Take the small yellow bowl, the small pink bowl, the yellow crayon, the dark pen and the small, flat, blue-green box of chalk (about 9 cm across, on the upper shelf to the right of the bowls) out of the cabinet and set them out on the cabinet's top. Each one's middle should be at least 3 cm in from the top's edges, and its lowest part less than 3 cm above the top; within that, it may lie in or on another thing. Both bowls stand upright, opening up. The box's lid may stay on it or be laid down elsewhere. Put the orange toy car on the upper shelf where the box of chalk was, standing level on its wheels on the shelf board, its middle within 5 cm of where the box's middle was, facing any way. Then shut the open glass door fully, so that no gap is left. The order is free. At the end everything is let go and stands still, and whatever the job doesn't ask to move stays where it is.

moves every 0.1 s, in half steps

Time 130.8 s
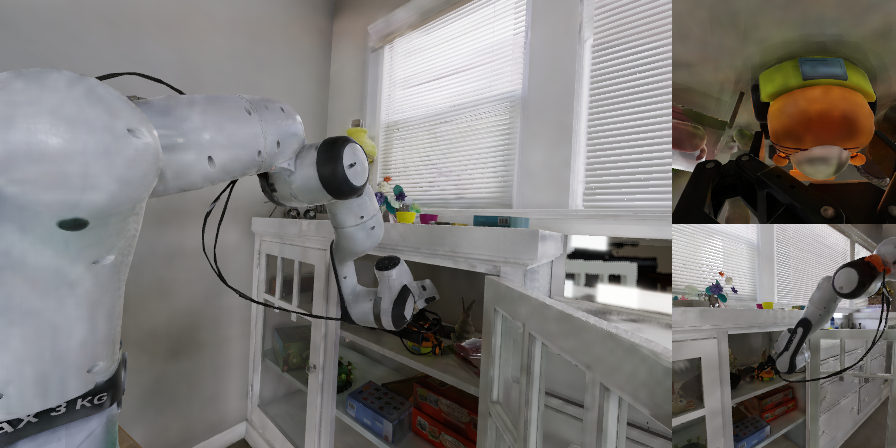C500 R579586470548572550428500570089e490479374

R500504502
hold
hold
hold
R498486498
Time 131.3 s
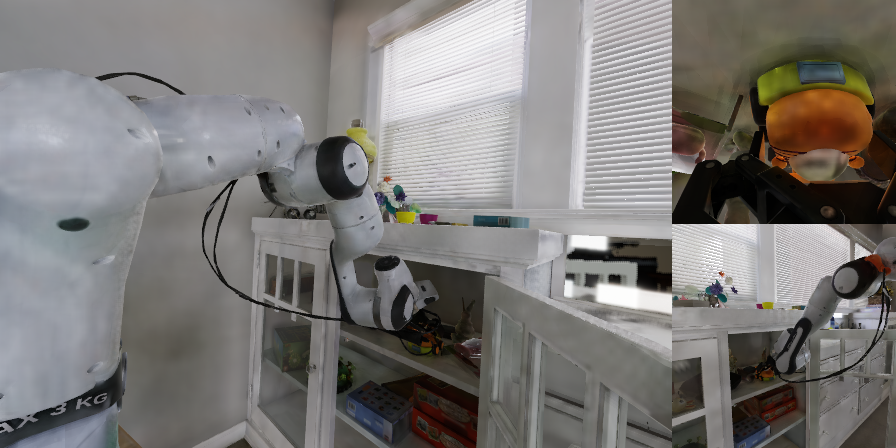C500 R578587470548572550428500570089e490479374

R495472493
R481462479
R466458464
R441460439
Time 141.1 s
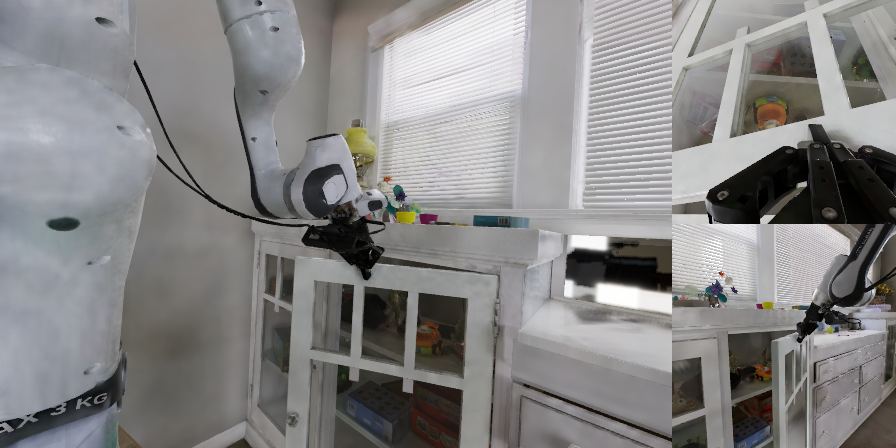C500 R524533422534583545422499562001e451412327

R556518615512492488500
R564518614512494488500
R569518609510496489500
R567518596510496489500
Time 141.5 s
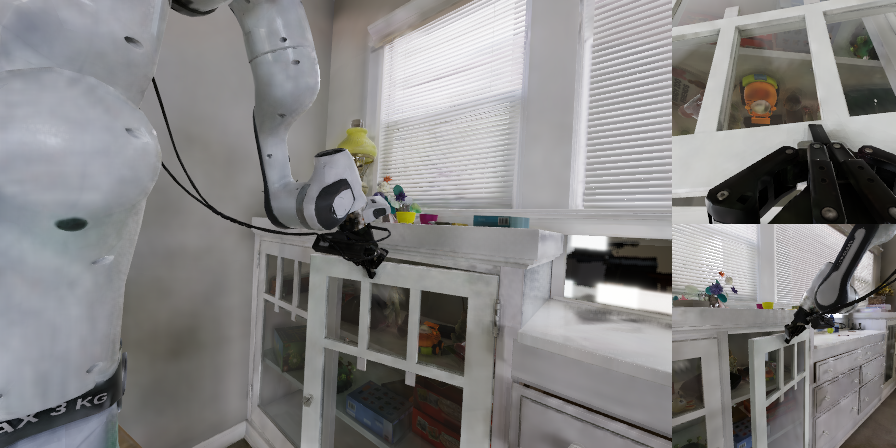C500 R529534435536579550420498560001e458416336

R563514586508498491500
R558512575505498493500
R552510564503498494500
R544508550503498494500
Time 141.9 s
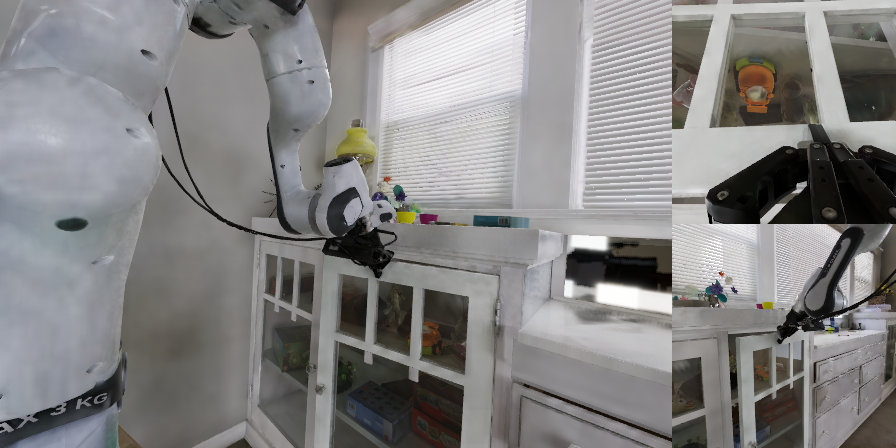C500 R535535443537577552420498560001e463419343

R539508543
R534508538
R533508534
R533508532
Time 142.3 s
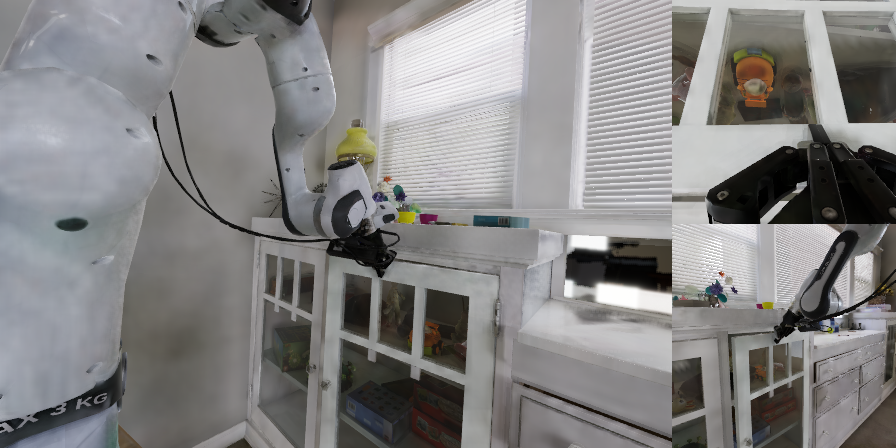C500 R537535447537576553420498560001e464421345

R533508532
R533508532
R532508530
R528508525
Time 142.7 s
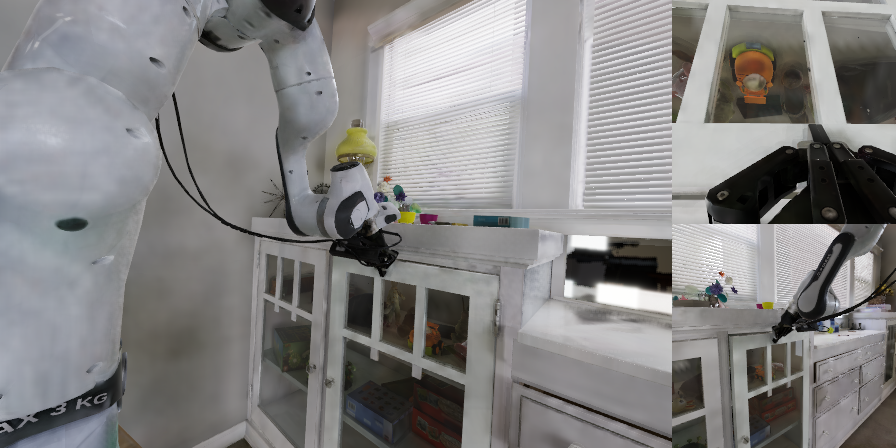C500 R539535449538576553420498560001e465422346

R525508520
R521510518
R520510515
R518508513
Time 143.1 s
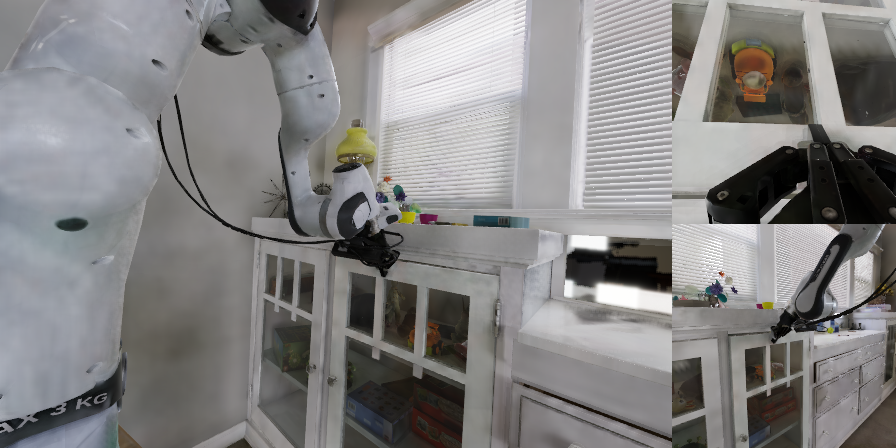C500 R540535451538576553420499559001e466423347

R515506509
R509504506
R504502501
hold
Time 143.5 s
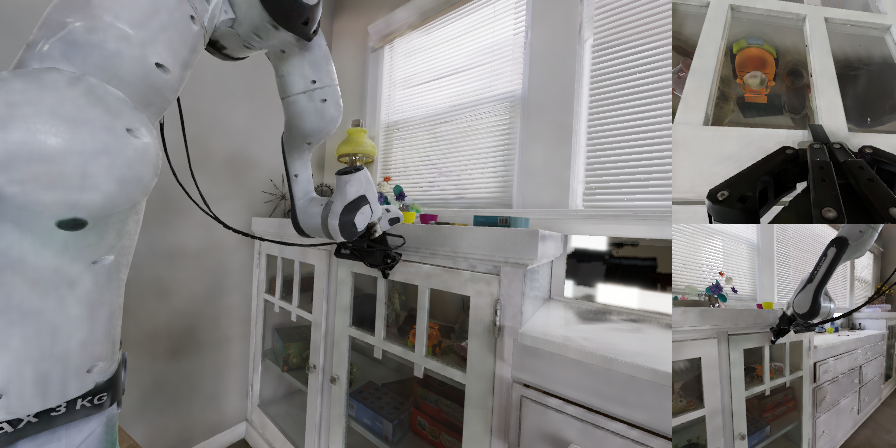C500 R541536451538576552419499559001e467424348

R502496500
R502494500
R505496505
R509496510
R514496514
R517496517
R500500500
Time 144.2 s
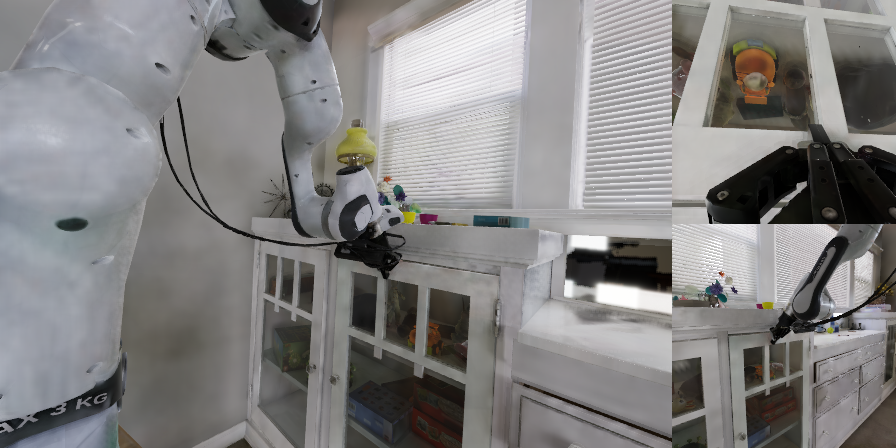C500 R541537451537577552419499559001e467424349

R500500500500500500500
hold
hold
R489490484500500500540
R475480467500500500540
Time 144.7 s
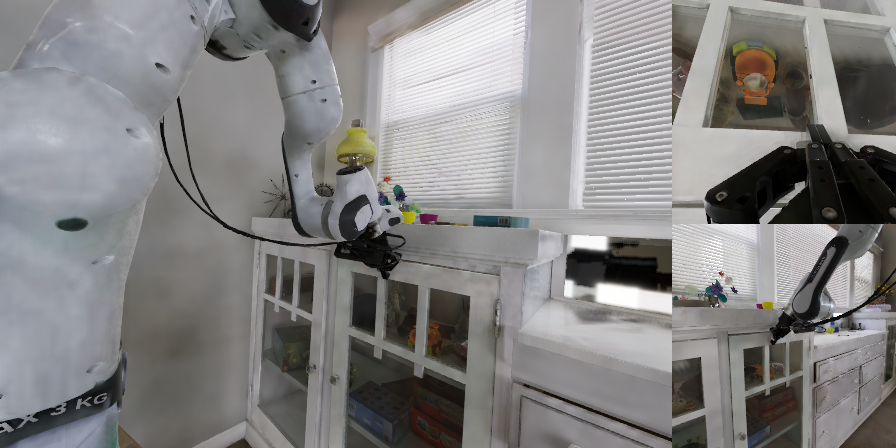C500 R541537451537577552419499559007e467424348

R459466442500500500540
R445454420500500500540
R428446399500500500540
R418442385500500500540
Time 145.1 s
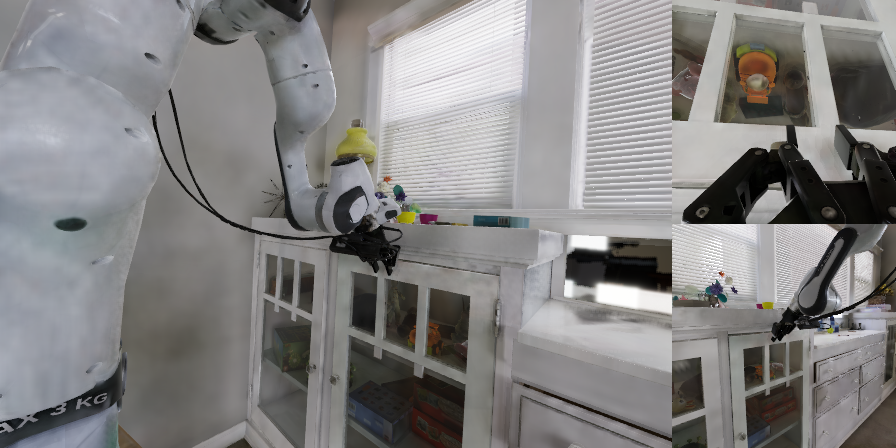C500 R537532445537577552419499559043e463420343

R429456403500500500532
R446472426500500500523
R460486449500500500515
R471498465500500502506
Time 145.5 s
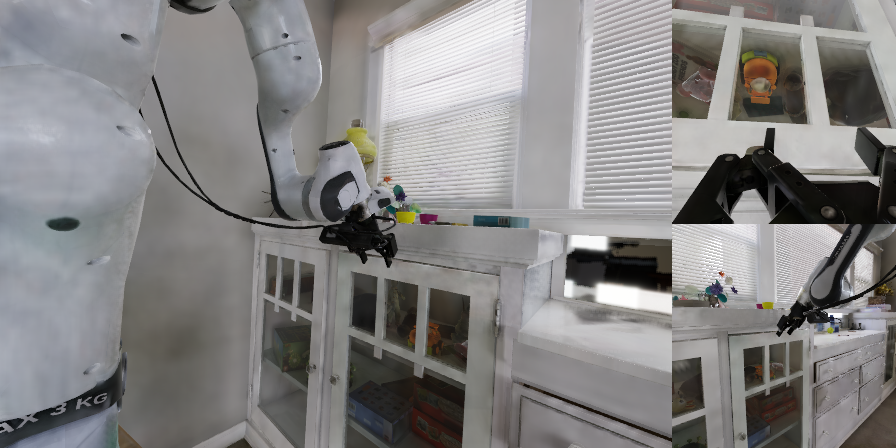C500 R532527438538577552419499559071e457415335

R476502472
R480504474
R484500477
R488496486
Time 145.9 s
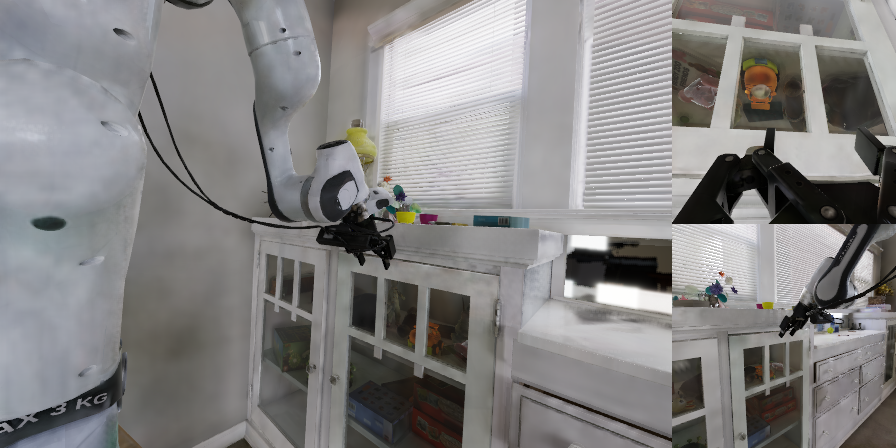C500 R530528435537577552419499559071e457414333

R491494494
R496496499
hold
R504500503
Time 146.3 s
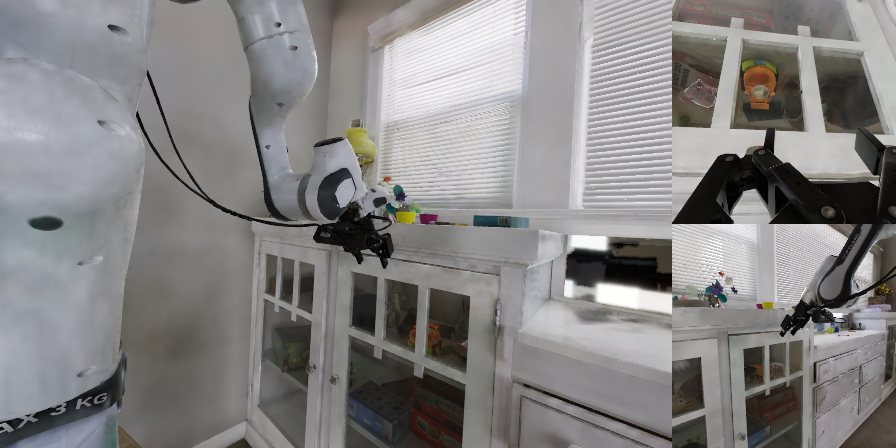C500 R529527434537577552420499559071e455414332

R504502503
R503502505
R503502505
R503502505
R503502505
R503502505
R503502505
R503502505
R503502505
R503502505
R503502505
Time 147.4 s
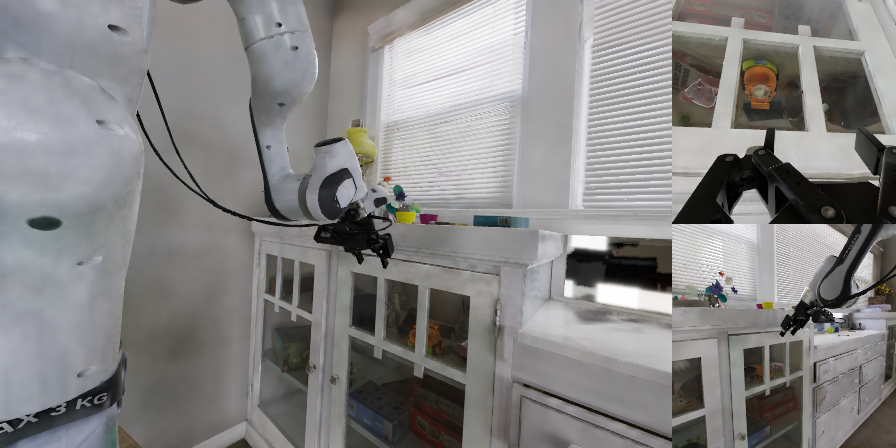C500 R529527434537577552420499559071e456414332

R501502504
hold
hold
hold
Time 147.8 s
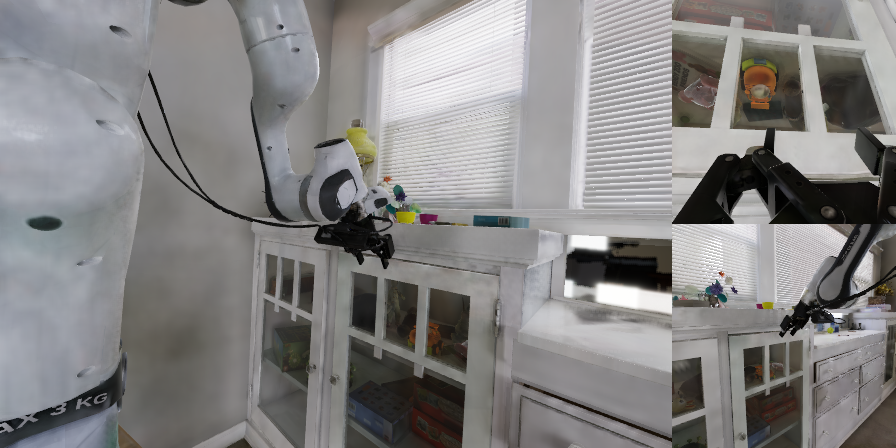C500 R529527435537577552420498559071e456414332

hold
hold
hold
hold
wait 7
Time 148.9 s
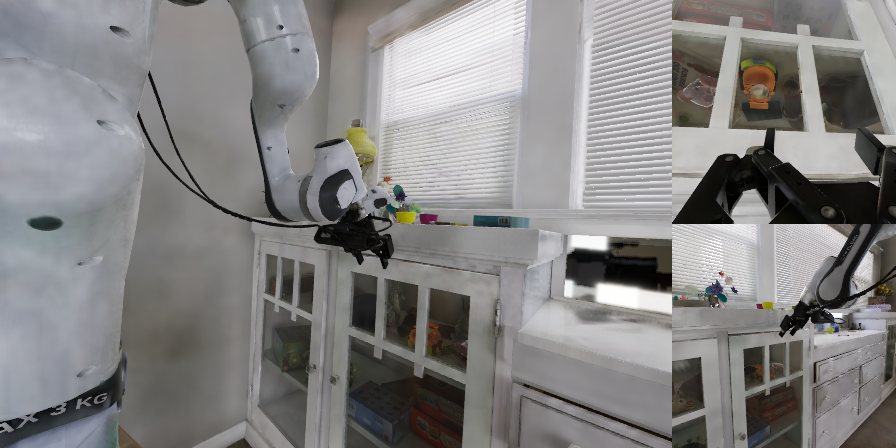C500 R529527435537577552419498559071e456414332

hold
hold
hold
hold
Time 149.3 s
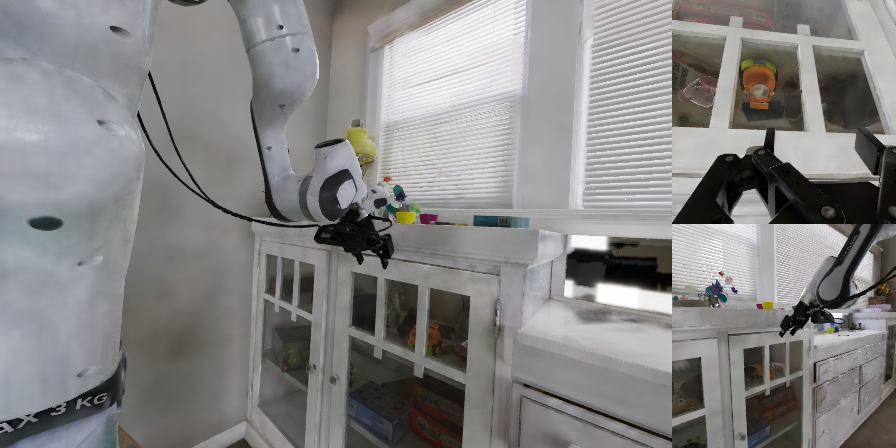C500 R529527435537577552419498559071e456414332

done
